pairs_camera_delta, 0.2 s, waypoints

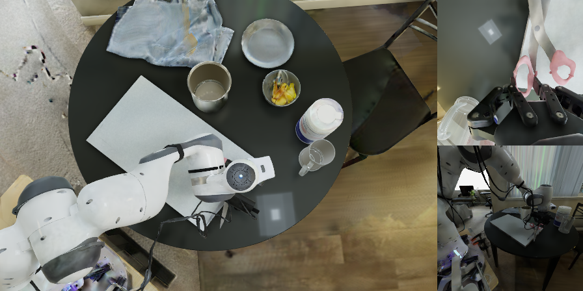R 91 89 1251, 11 4 99, -87 -47 11, 39. Camera 1327, 0 -19 -98

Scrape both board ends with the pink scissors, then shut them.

position x=-87 y=-35 z=-21 rotation rx=+2.5 ry=+0.5 rz=-8.2 grip=-39
